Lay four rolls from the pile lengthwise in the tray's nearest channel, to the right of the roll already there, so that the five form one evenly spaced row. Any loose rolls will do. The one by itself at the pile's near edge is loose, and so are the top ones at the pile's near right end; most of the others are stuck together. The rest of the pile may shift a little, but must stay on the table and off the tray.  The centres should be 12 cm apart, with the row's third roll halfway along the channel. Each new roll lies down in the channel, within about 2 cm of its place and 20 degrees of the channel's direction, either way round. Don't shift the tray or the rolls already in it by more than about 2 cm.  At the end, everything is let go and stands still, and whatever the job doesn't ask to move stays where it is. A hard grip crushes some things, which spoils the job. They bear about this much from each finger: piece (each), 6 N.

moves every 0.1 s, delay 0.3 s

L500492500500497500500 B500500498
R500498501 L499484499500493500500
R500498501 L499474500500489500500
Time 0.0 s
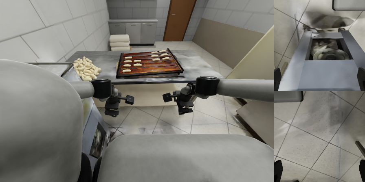C546 R562616324502600503501497600089e615528268 L468616321498600502500502400089e414528267

L499469500500487499500
L498463500500485499500e505476497
L498460498499483500500e506474498
L496455504501482501500
L500456504501482500500
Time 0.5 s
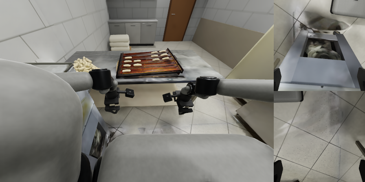C546 R562616324502600503501497600089e615528268 L469606320500600500517500401089e414526267

L499476499501490500500
L502495497e502494499
L500504495e502495498
hold
L498498502
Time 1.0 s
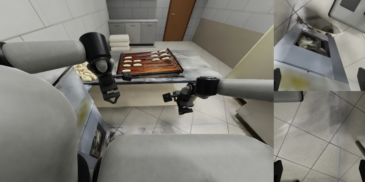C546 R562616324502600503501497600089e615528268 L468588320501600500541500409089e416518267

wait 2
B504502497
B509503494
B514505492
B517506491
B518506490
B518506490
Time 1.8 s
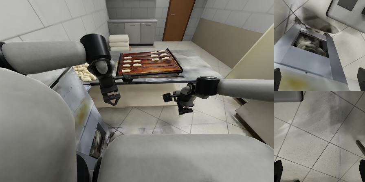C546 R562616325502600503501497600089e614528268 L469588321501600500541500409089e416517268

B518506490
B518507490
B519507490
B519507490
B519507490
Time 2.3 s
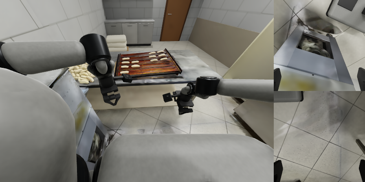C546 R564612324502600503501497600089e616525267 L470585320501600500541500409089e418514267

B518506490
B518506491
B518506490
B518507490
B518507490
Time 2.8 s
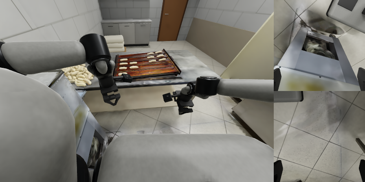C546 R564616325502600503501497600089e617528268 L471588321501600500541500409089e418517267

B518507490
B518507490
B518506490
B518506490
B518506490
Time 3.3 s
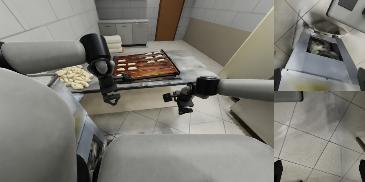C546 R563613327502600503502497600089e615526270 L469585324501600500540500409089e417514271

B518507490
B519507490
B519507490
B519507490
B518507491
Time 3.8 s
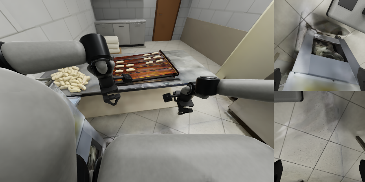C546 R563618323502600503502497600089e615531266 L469591320501600500540500409089e416520267

B518507491
B518506490
B518506490
B518506490
B518507490
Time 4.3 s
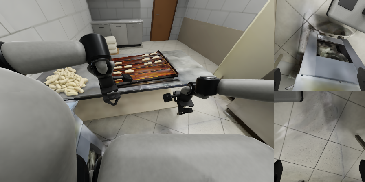C546 R563614324502600503500497600089e615527267 L469587319501600500542500409089e417516265

B518507490
B518507490
B518507490
B518507490
B518507490
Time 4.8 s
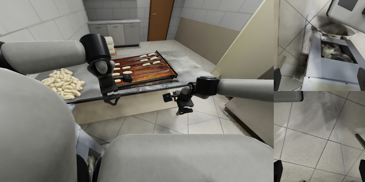C546 R564614325502600503501497600089e617527268 L470587321501600500541500409089e418516267

B518506490
B518506490
B518506490
B518507490
B518507490
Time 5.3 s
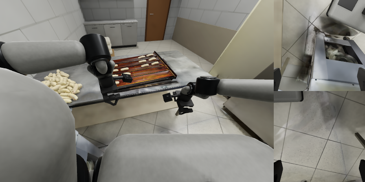C546 R558615327502600503502497600089e609528270 L464588324501600500540500409089e411517270

B518507490
B518507490
B518507490
B518507490
B518507491
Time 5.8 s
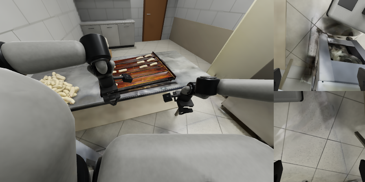C546 R563616326502600503503497600089e615529269 L469589324501600500540500408089e416518271

B518507490
B518506490
B518506490
B518506490
B518507490
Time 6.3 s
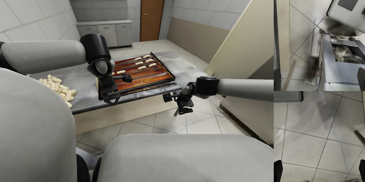C547 R567617320502600503502497600089e619530263 L473590316501600500541500409089e420519263

B518507490
B518507490
B518507490
B518507490
B518507490
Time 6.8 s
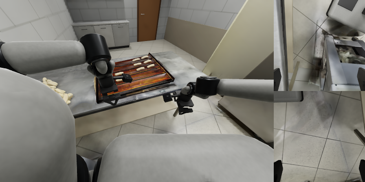C546 R558616329502600503501497600089e611528272 L464588325501600500541500409089e412517271

B518507490
B518507490
B518507490
B518507490
B518507490
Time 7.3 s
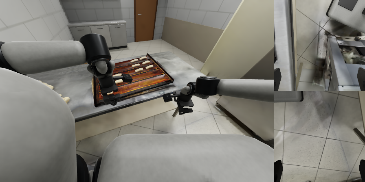C546 R562614327502600503501497600089e614527270 L468587323501600500541500409089e415516270

B518507491
B518507491
B518507490
B518507490
B518506490
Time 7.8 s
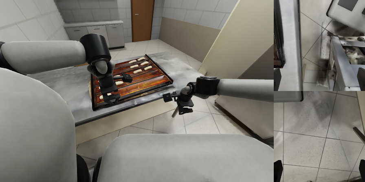C546 R563615325502600503501497600089e615528268 L469588322501600500541500409089e417517268

B518506490
B518506490
B518506490
B518506490
B518506490
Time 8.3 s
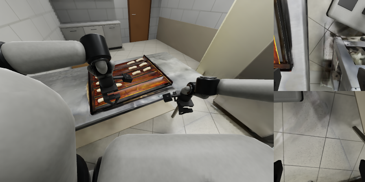C546 R562614324502600503502497600089e614527267 L468587321501600500540500408089e416516268

B518506490
B518506490
B519505490
B519505490
B519505490
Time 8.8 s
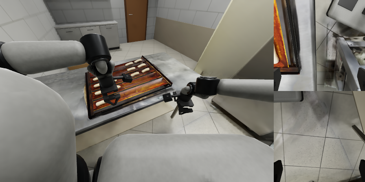C546 R563610323502600503502497600089e615522266 L469582320501600500540500408089e416511267

B519505490
B518505490
B518505490
B518505490
B518505490
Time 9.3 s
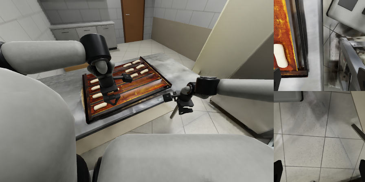C547 R562617324502600503500497600089e615530267 L468590319501600500542500409089e416519265

B519505490
B519505491
B519506490
B519506490
B519506490
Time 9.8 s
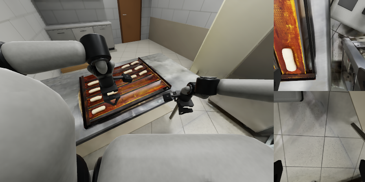C545 R563613327502600503500497600089e616525271 L469585323501600500542500409089e417514269

B518505490
B518505490
B518505490
B519505490
B519505490
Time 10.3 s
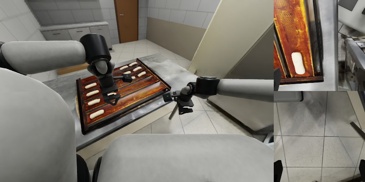C546 R561617325502600503501497600089e613530269 L467590322501600500541500409089e414519269

B519505490
B519505490
B518505490
B518505490
B518505490
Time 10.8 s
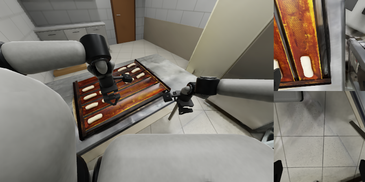C546 R566616324502600503502497600089e618529267 L472589321501600500540500409089e419518268

B519506490
B519506490
B519506490
B519505491
B518505491
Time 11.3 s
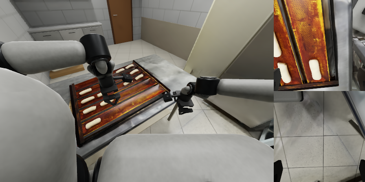C546 R564614328502600503502497600089e616527270 L470587324501600500541500409089e418516271

B518505490
B518505490
B519505490
B519505490
B519506490
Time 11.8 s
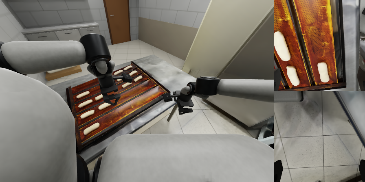C547 R564613323502600503501497600089e616526266 L470586319501600500541500409089e418515266

B514504493
B509503496
hold
hold
hold
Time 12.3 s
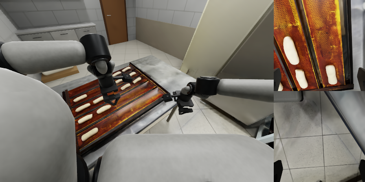C546 R562616325502600503502497600089e614529267 L468588322501600500540500408089e415517267

hold
L492502493500496500500
L484504487501493500500
L477507478500490499500
L474507475501489499500e498479459
L478505481501491499500e503478465
L477501483502490499500
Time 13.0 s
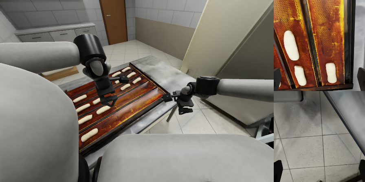C546 R562616324502600503502497600089e614529267 L462590317501600502548501412089e414515261

L473501484504489500500
L471507474501487500500
L484504482500492499500
L484504483500493499500
L481506479501491498500
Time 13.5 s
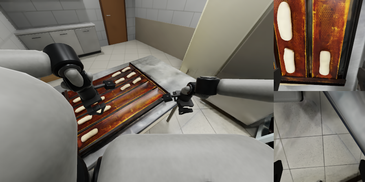C546 R562616324502600503502497600089e614529267 L450592308501600506562504422089e414508244

L472507474501488499500
L481502485502492500500e509501471
L482502485502492500500e508505472
L479499488504492500500
L472501483503489500500
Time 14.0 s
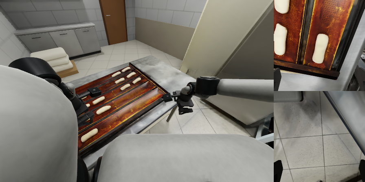C546 R562616324502600503502497600089e614529267 L438596296502600507576503435089e419503227

L481505483500492498500
L482504484501493498500
L478505480502490499500e511509472
L472507474501487499500e513511469
L482501488502493499500
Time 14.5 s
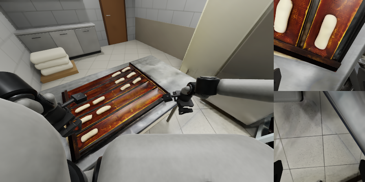C546 R562616324502600503502497600089e614529267 L428597290502599512584505445089e424504214

L481501487502493500460
L479505481502490499460
L472507474501487498475
L482504484501492499495
L483504485501493499500
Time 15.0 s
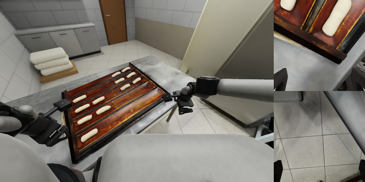C546 R562616324502600503502497600089e614529267 L416600280500599515592506462053e429507204

L479506481502491498500e509508486
L472507475501488498500e510509485
L483504485501492499500
L485503488502493499500
L481506482502491498500
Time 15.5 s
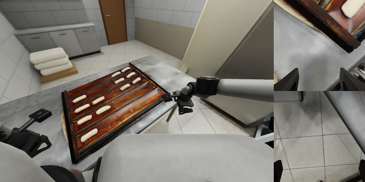C546 R562616324502600503502497600089e614529267 L405602271499599517597505477047e434509197

L474508474502488498500
L487505485502492498500
L487505486502492497500
L481506483502490497500
L474507476502488498500
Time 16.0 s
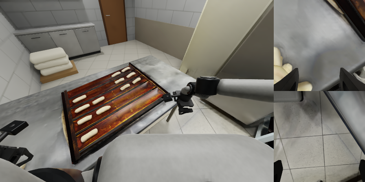C546 R562616324502600503502497600089e614529267 L392605261495598519600506495047e437511193

L487505488502493498500
L487505488502493498500
L481506484502491498500
L476506478502489498500
L486504489502493498500
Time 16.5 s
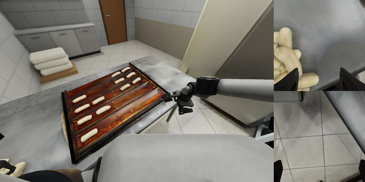C546 R562616324502600503502497600089e614529267 L382607253494598521599504509047e437512192

L490504494502495498500
L490504494502495498500
L489503492502495498500
L493503495502497498500
L495502497501498498500
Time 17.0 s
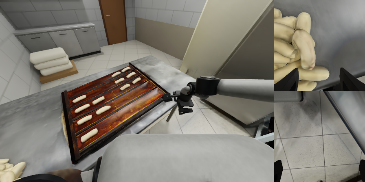C546 R562616324502600503502497600089e614529267 L373609245492597523597503525047e436514192

L497502498501498498500
L498502499501498499500
L499502500
L498502500501499499500
L497502500501498499500
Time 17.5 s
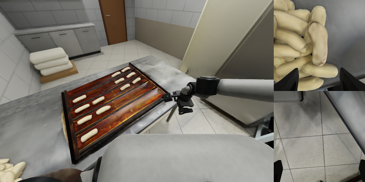C546 R562616324502600503502497600089e614529267 L368610240491597523595502531047e435515193

L498502499e497496505
Le497495505
hold
hold
L500500502
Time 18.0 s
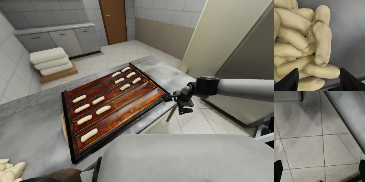C546 R562616324502600503502497600089e614529267 L366611239491597524594501533047e434515194

L500500502
hold
hold
hold
L501509501
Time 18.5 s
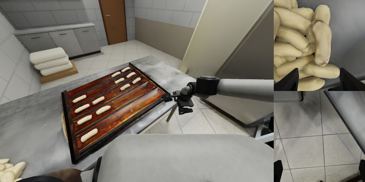C546 R562616324502600503502497600089e614529267 L366611240491597524594500533047e434515195

L501518502
L502527503
L499526507
L499518508
L497513510
L496514509e474467563
L499516499497502500500e476475563
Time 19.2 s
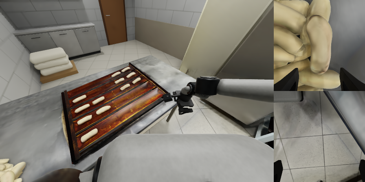C546 R562616324502600503502497600089e614529267 L368623239492597523594499534047e429516201

L502516493496501499500
L500511496
L500508499
L501508499
L500506498
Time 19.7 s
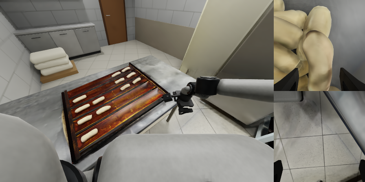C546 R562616324502600503502497600089e614529267 L366629244491596526594500533047e421510220

L500506497
L500506498e494501517
L500506498e495501516
L504505495
L505503492
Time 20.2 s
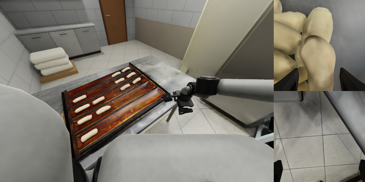C546 R562616324502600503502497600089e614529267 L365632244491596525594500533048e418510227

L503501497
L502501498
L502501498
L502500498
hold
hold
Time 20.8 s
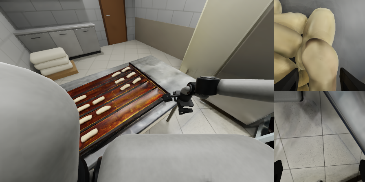C546 R562616324502600503502497600089e614529267 L366633244491596525595500532048e417511230

hold
hold
hold
L500500500500500500484
L500500500500500500484
L500500500500500500493
